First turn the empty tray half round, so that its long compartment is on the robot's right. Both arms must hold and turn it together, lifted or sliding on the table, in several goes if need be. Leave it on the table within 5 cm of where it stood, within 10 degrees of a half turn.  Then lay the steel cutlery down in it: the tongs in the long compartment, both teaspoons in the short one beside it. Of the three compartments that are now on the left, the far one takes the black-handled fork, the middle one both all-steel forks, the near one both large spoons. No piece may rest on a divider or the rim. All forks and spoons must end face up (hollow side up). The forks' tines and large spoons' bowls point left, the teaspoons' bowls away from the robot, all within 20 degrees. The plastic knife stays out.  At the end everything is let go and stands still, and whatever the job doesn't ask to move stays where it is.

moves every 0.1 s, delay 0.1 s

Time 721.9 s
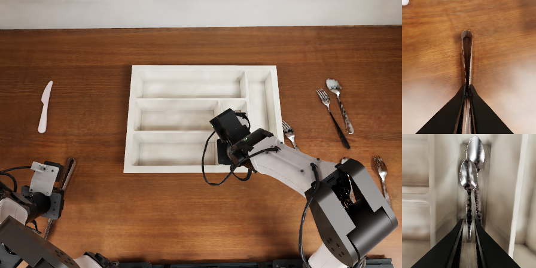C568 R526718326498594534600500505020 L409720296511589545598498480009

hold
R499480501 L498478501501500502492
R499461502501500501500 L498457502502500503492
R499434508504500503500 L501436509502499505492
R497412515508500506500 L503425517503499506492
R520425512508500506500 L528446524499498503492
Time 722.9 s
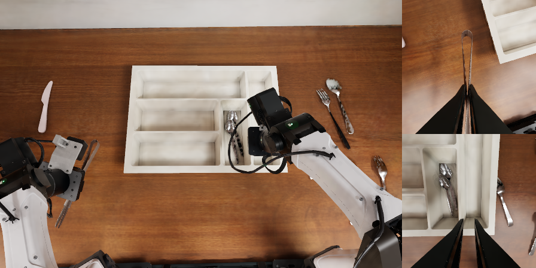C568 R550696321503596528600498499020 L435698303517593534596493471009

R569497477497493502505 L558493532493483502492
R567496478498492503505 L560494536494482504492
R565497478499490503500 L564497537495481504492
R564498479500490503500 L566496539498481505492
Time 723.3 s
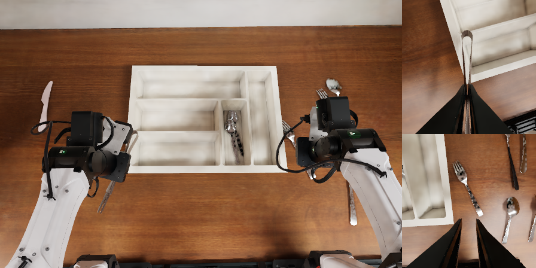C568 R578697313502597523600499496026 L460698312513596525596493474009

R564499479502489504500 L567495541501481505492
R563498480504488504500 L568494542503481505492
R563499480505488504500 L570495542505482505492
R563500483506488503505 L571495541506483504492
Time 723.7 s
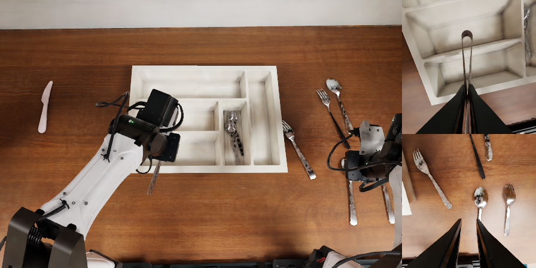C568 R603698304500597523600502494026 L486697323507597524598497481009

R566498488508488502505 L572496540507484503492
R565503497511489499500 L572497540509485501492
R561511501512489497500 L574498540510486500492
R541515507510490497500 L574499539510487499492
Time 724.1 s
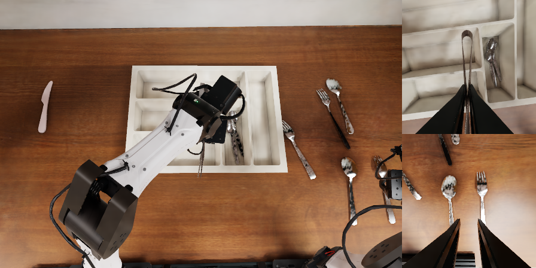C568 R625704297497596527600504497031 L512697334504596529599499489009

R525513511509492496500 L575500539511488497492
R512502514507494496500 L569504537511489496492
R504498509505496499500 L563507536510490496492
R500498506503498501500 L547503532509492495492
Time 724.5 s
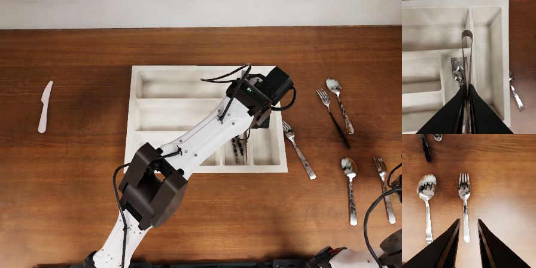C568 R632708298499595531600500503031 L537698345506593537600496495009

R500498505503498501500 L534497529510493495492
R500498505503499501500 L517494518507495497492
R500498505503499501500 L508495511506496498492
R500498505 L503500505504496500492
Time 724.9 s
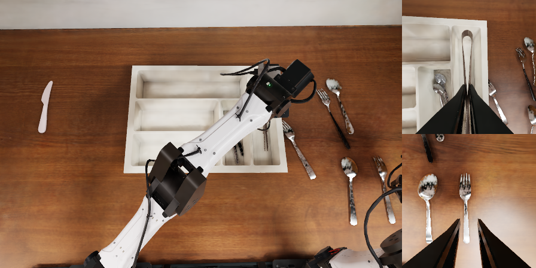C568 R631708299498595532600501504031 L545697351510590542600490498009

R501498504 L502503504503497501492
R502498503 L501504503502497502492
R502498502 L501504503502497502492
R503498501 L502504502502497501492
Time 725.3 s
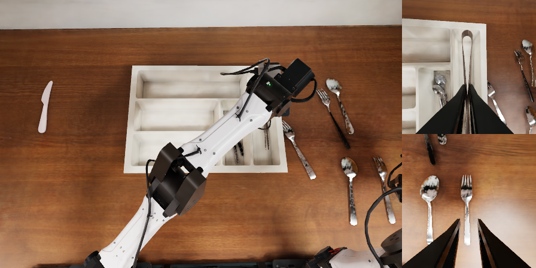C568 R631708299497594533600502504031 L545697352509589544600490499009

R503498501 L502503501
R503498501 L501502501
R502498501
R502498501
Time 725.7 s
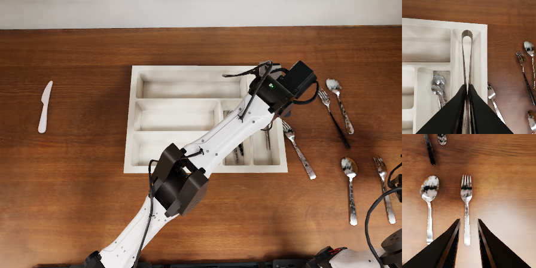C568 R631708299497594534600502504031 L546698352507589545600492501009

R502498501
R502498501
hold
hold
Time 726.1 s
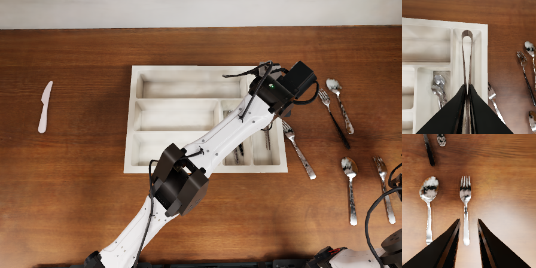C568 R632707300497594534600501504031 L546698352507589545600492501009

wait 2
R495510501 L500516498500500503492
R490519502 L500533497500500507492
R484530500498500503500 L497549494498500511492
R476540495496501506500 L495560491496501513492
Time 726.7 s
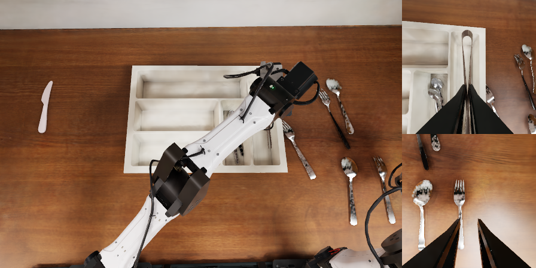C568 R634709301502593537600496504031 L547702353506588547600493501009

R478538495495501506500 L495550492497501510492
R480533494496501506500 L495535495498501507492
R484526494496501505500 L495517496499500505492
R485523494496501504500 L495509496499500504492
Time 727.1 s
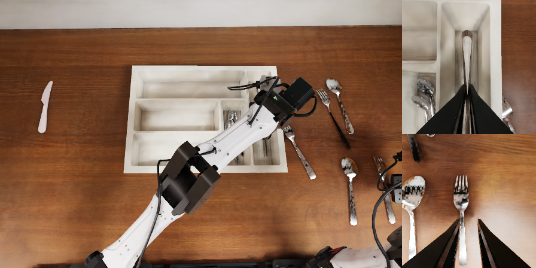C568 R632717302501593537600498504031 L547713353501589546600499501009

R485517494497501504500 L496509495499501503492
R484514494496500504500 L496508495498501503492
R483513493496500504500 L496508494498501503492
R484513493496500504500 L495508494498501503492
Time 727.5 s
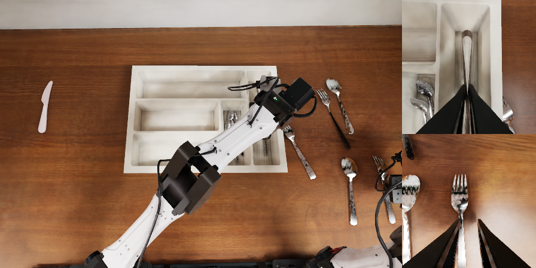C568 R633718302501593537600497504031 L547714353500589547600499501009

R483514493496500504500 L496507494498501503492
R483513493496500504500 L498503496
R484513493496500504500 L500498499
R484513492496500504500
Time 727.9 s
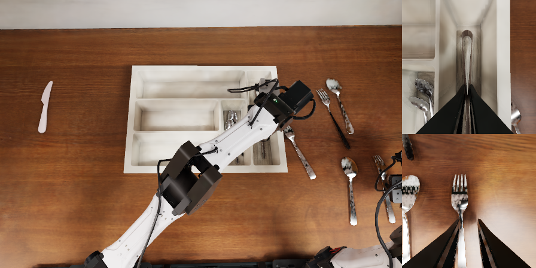C568 R633718302502593537600497503031 L546716352499589545600501501009

R484513492496500504500
R483513492496500505500
R483513492496500505500
R484513492496500504500
R484513492496500504500
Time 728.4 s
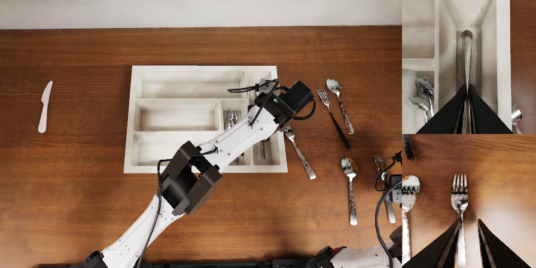C568 R633718303502593537600497503031 L546716351498589545600502500009

R484513492496500504500
R484513492495500505500
R483513492495500505500
R484513492496500504500
R484513492496500504500
R484513492495500504500
R484513492495500505500 L500499500500500500526
R484513492495500504500 L500499500500500500526
R484513492496500504500 L501498501500500500518
R484513492496500504500 L501498501
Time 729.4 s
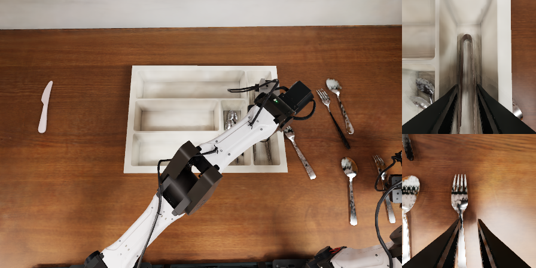C568 R633719303502593538600497503031 L545716351498590544600503500033

R484513492495500504500 L502498502
R483513492495500505500 L502498502
R483506493495499504500 L503478503503500497500
R483498494496497504500 L504458503505500495500
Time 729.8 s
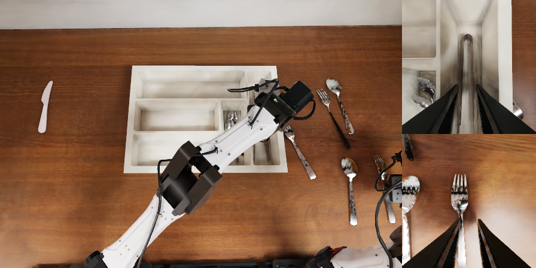C568 R633718303502593538600497503031 L546715351498590544600502500033

R484502495496497504500 L503435503508501492500
R490506497497497502500 L504413503511502489500
R496508499 L499414499511507488500
R496511499 L494430493508513489500
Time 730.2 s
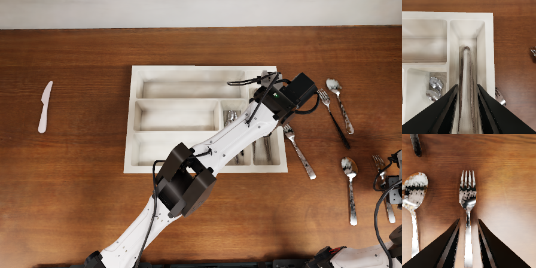C568 R630719302498594535600501504031 L547697353506585552600494498033

R494510498 L486463484505520493505
R492508497 L482489479502525496505
R492506497 L476503475503531499506
R492506497 L472502475506536499500
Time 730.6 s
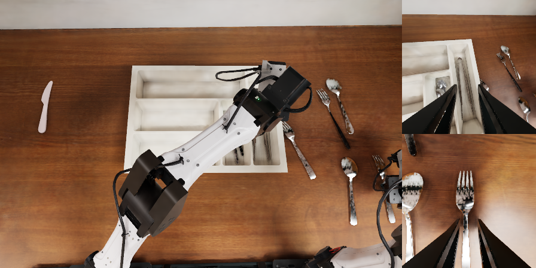C568 R631720302498594535600500505031 L544687348526579556596486476040

R492506496 L471497471513541499506
R494505496 L472493468519545498500
R494505496 L473496464524546501506
R494505496 L474501463527546503500
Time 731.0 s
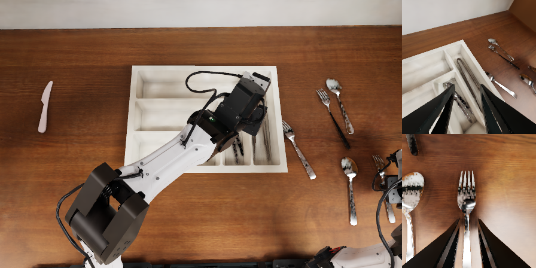C568 R630720302498594535600501505031 L534684342551564557580491440047

R494505496 L477504462531544504506
R494505496 L478504462534543505500
R494505496 L478503462537540506506
R494505496 L479501462539538506500
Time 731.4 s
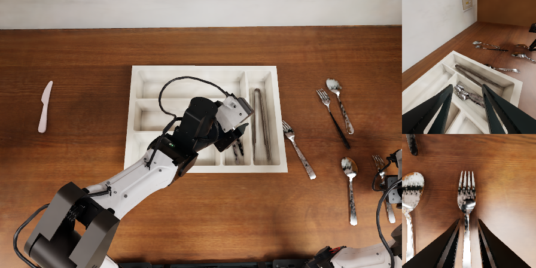C568 R630720302498594535600501505031 L525684335571545554552519417054

R494505496 L480500462541535506505
R494505496 L480500462542534506500
R494505496 L480501462544531507505
R494505496 L480500462545529507500
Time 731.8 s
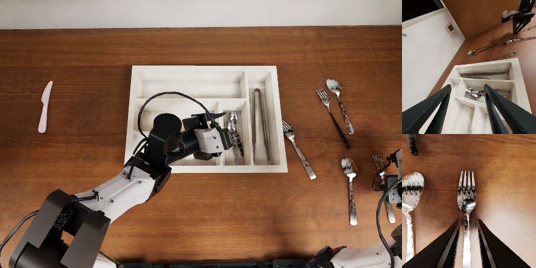C568 R630720302498594535600501505031 L518682329584524548526559424060

R494505496 L481500461546527508505
R494505496 L480502461546526508500
R494505496 L482504462546524508505
R494505496 L483507462546523509500
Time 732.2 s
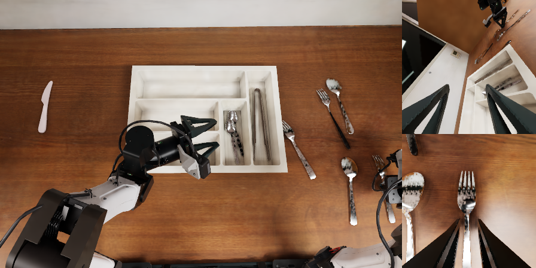C568 R630720302498594535600501505031 L512677323592508539511589456065

R494505496 L498510468536519508500
R494505496 L511508475528516506500
R494505496 L511509481516511504500
R494505496 L507509486507507503500
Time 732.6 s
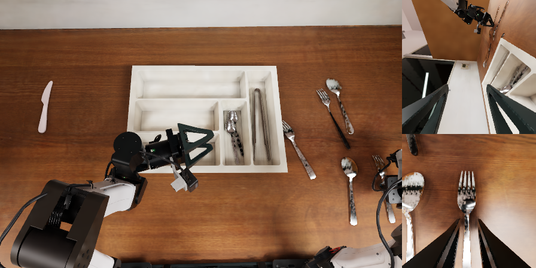C568 R630720302498594535600501505031 L511677317596500526501600496068

R494505496 L503506489503505501500
R494505496 L502505491500505501500
R494505496 L502506491498505501500
R494505496 L502507491498504500500
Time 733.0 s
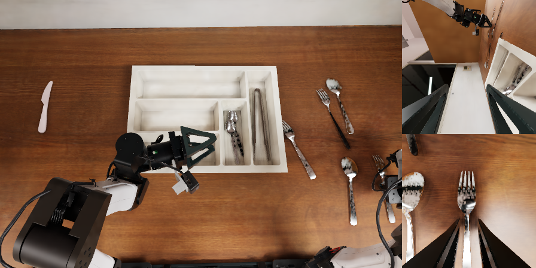C568 R630720302498594535600501505031 L511677316597500525499600500068

R494505496 L502505492498503500500
R494505496 L501505494497502500500
R494505496 L500505495497502500500
R494505496 L500505497497501500500
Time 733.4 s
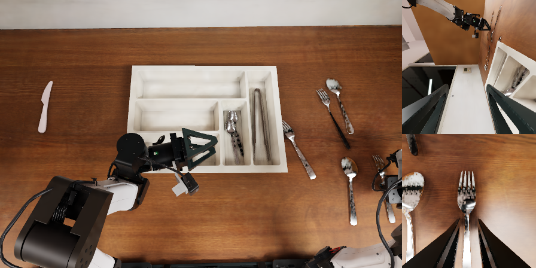C568 R630720302498594535600501505031 L512677315598500522500600501068

R494505496 L500504498
R494505496
R494505496
R494505496
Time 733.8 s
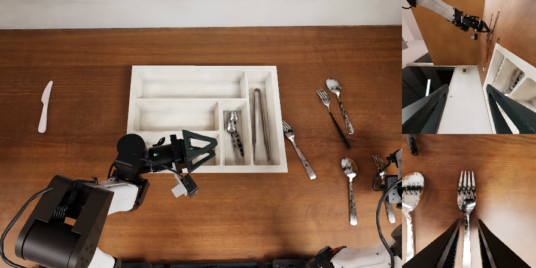C568 R630720302498594535600501505031 L512678314598501521500600498068

R494505496
R494505496498500501477
R494505496498500501477
R495505496498500500490
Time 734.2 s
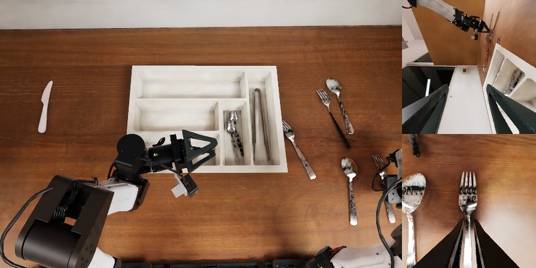C568 R629720303496593536600501506009 L512678314598501521500600498068

R497505495
R497505494
R497505494
R497505494497500500491
R497505494497500500491
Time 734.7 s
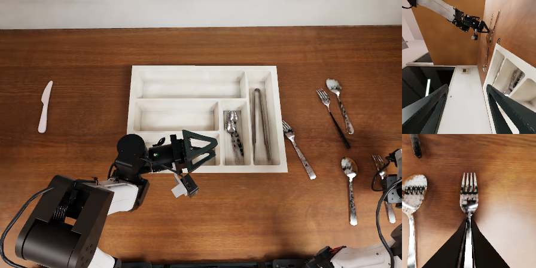C568 R629720303496593536600501506008 L512678314598501521500600498068

R497505494497500500492
R497505495497500500492
R496505495497500500492
R498485495498500499492
R499465496499500498492
R495439499503502497492
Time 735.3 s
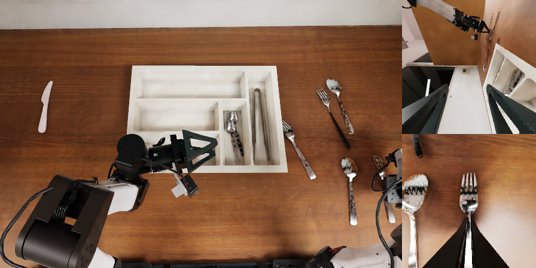C568 R626720300493594532600506506008 L512678314598501521500600498068

R501418509509503493492
R484419522521509495492
R462433527529514501492
R434455526532515516492
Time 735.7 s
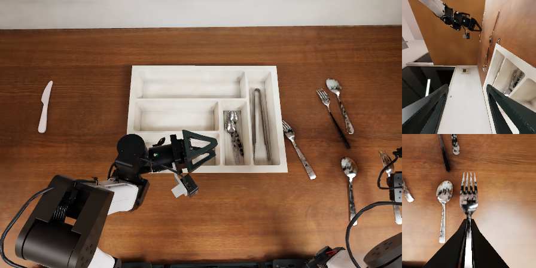C568 R621698303501590544600498502008 L512678314598501521500600498068

R419472523532514529492
R415478523529511539492
R412476522526507546492
R411474521520502551492
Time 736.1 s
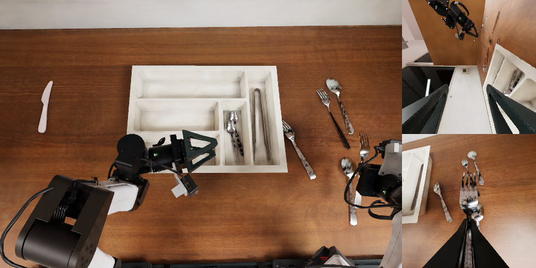C568 R596693310486570570597523496008 L512678314598501521500600498068

R410475518515497555492
R410477515506492557492
R410480511498487559492
R414482508490483556492
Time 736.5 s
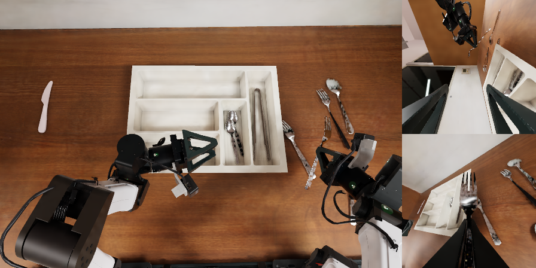C568 R569687319452540578577562515008 L512678314598501521500600498068

R419489504481480553492
R425491502475477547492
R430492501472475541492
R433489501470472534492
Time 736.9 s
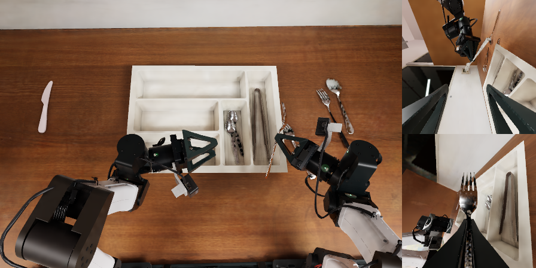C568 R543684323421518559537590522008 L512678314598501521500600498068

R435483505471469530492
R435473509476469524492
R435473507477469519492
R446480499482477512492
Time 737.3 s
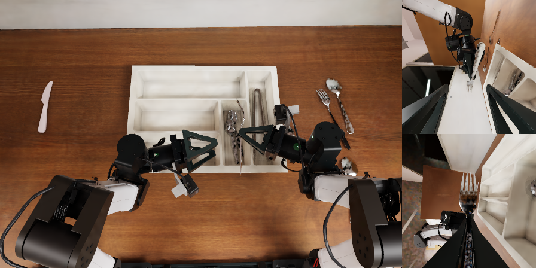C568 R521681325404504527507599508008 L512678314598501521500600498068

R457486496488486507492
R468490495494493504492
R472491500499498502492
R483491506
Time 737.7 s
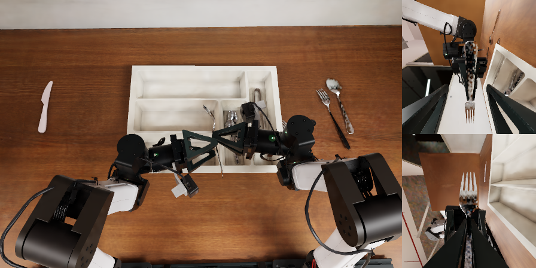C568 R508681321401502512501600497008 L512678314598501521500600498068

R492490511502502501492
R497490513502503502492
R498490512502502502492
R498490510
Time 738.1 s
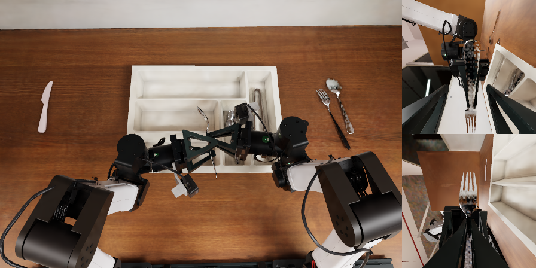C568 R506681321401501512501600497008 L512678314598501521500600498068

R498490510
R499491508
R499495505
R500498502
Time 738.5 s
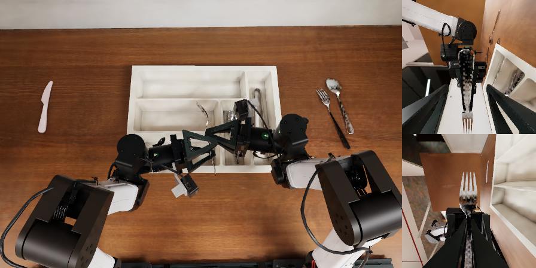C568 R506679323401500513500600498008 L512678314598501521500600498068

hold
hold
hold
L499500500500500500460
L500500500500500500460
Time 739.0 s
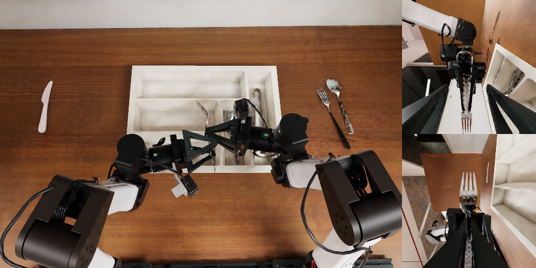C568 R506678323401500513500600499008 L512678314598501521500600498047

L500500500500500500460
L499500500500500500471
L499500500500500500484
L500501500499500501487
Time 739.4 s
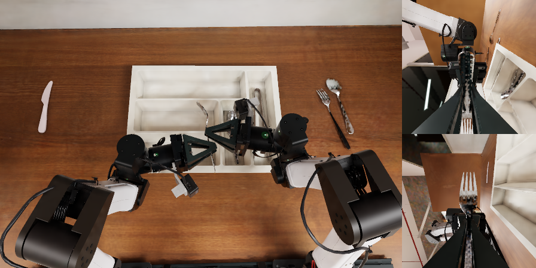C568 R506678323401500513500600499008 L512678314598500521500600499013

L500501500499500501487
L500500500500500500487
R500498500501500500522
R500498500501500500522
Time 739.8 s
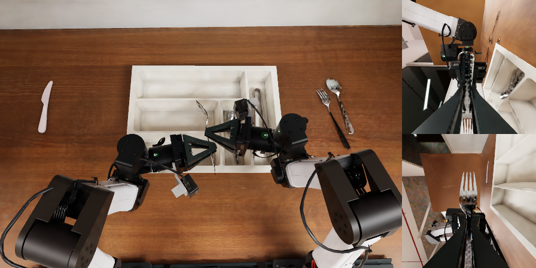C568 R506679323401500513500600498013 L512678314598501522500600498013

R500498500501500500516
hold
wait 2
R516495502502501500500 L486496501495497501490
R532492505503501500500 L472494501490493501490
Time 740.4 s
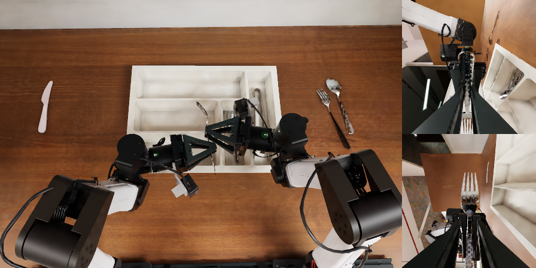C568 R506679324401500514500600498029 L511680314598503522498600494013

R552492499509510496500 L473493508482488503490
R562494490514518493500 L481495515474484504490
R559501479518523487500 L488499522470481507490
R553509480518525484500 L489495532471478509490
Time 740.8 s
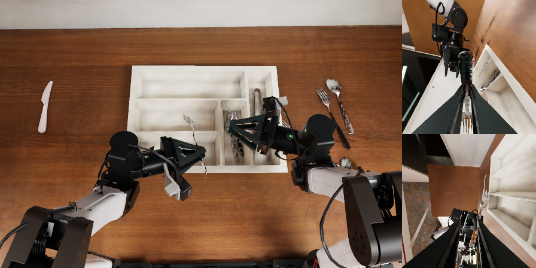C568 R525675324405504532506600504029 L504686314593522530492590458013

R548514483518525480500 L489493538473476512490
R547516488517525477500 L489494540472475515490
R548518488514524474500 L490497539472475519490
R549519489513523471500 L490498541472475522490
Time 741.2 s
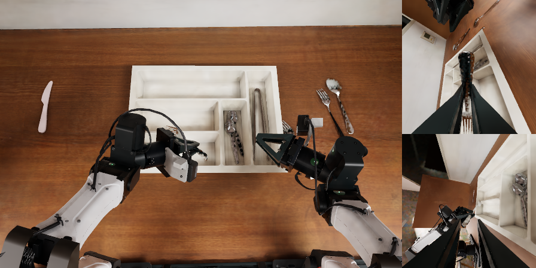C568 R540678318419517556528596510029 L500690321577554533489563423013

R553522488509522466500 L489505542472475527490
R557526487505520462500 L487508541473476530490
R565526486501516456500 L487506541477478532490
R572520489499512451500 L487505541480480533490
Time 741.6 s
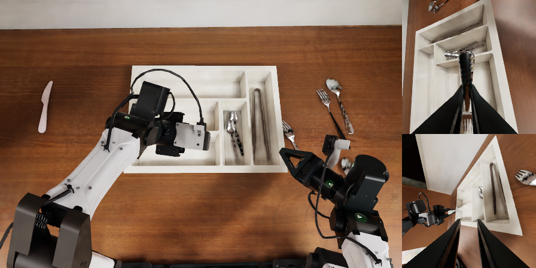C568 R557687311444544570558582494029 L497695328546587516492522403013

R576515489495504448500 L488504539485484533490
R578516486489498447500 L489505538488486532490
R579519483481490450500 L492506537492489529490
R579523479474484454500 L495508538495491525490
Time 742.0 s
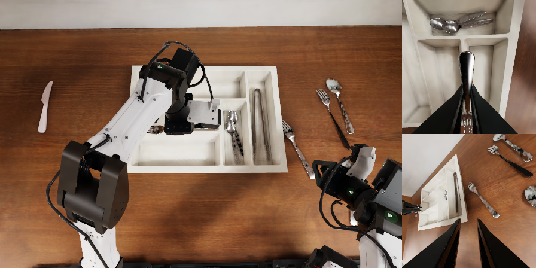C568 R580692305477574563587545480029 L493699336510599496500496400013

R574531480473480461500 L499504537501493517490
R568537482474478467500 L503500535505495511490
R547536487481483477500 L503495524506497506490
R530530493490488484500 L503494515506498503490
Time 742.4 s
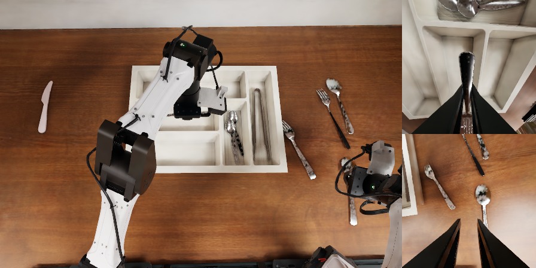C568 R601703301496593537599509488029 L494701346495600495505496400013

R516517496496493491500 L502496508503499501490
R504514492496497498500 L502497506
R498514490495499501500 L502497506
R497513491496500502500 L502498505
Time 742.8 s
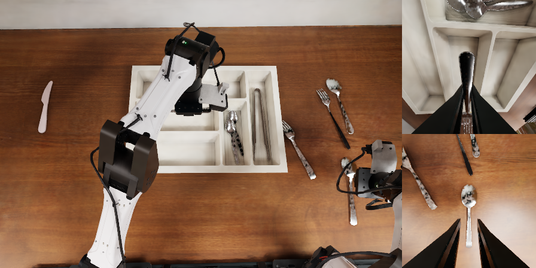C568 R606704302503593537600499494029 L494700347494600497505497400013

R496513492496500503500 L502499503
R496513492497500503500 L501500502
R496512492497500503500
R496508495
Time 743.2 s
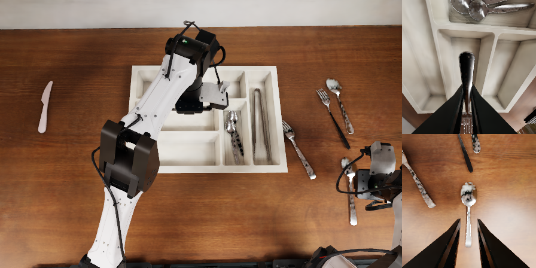C568 R606706300502594534600500494029 L494700347495600498506498400013

R497503498
R498501499
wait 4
R498514500500501501500 L499511498
R497529499499502501500 L498521497501500500490
